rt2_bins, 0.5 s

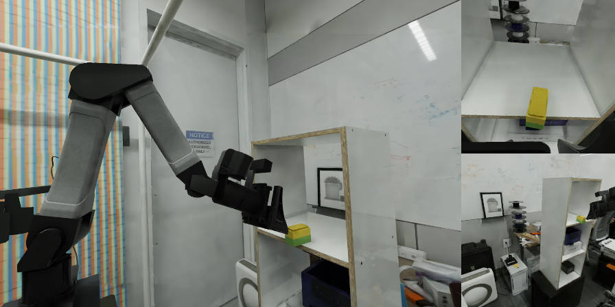R 441 -117 55, 91 -5 -41, -2 -100 9, 57. Camera 67 -453 236, 58 81 4, 81 -58 -4

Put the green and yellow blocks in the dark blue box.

0 131 128 128 138 126 122 55
